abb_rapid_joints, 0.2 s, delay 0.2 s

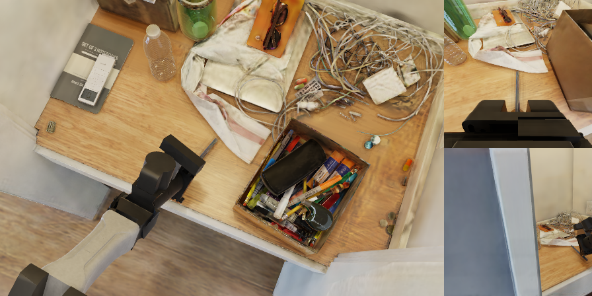R joints -1 120 68 9 8 8, 497 -25 22, 72 -15 -68, -21 -98 -1, 8. Camera 360 -186 1007, 23 11 -97, 45 -89 0
MoveAbsJ [-0.9,120.4,68.2,8.6,7.8,7.9], vmax, fine, tool0;
g_MoveTo 8.3;

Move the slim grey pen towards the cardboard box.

MoveAbsJ [-0.8,120.7,68.2,8.6,8.1,7.9], vmax, fine, tool0;
g_MoveTo 0.0;
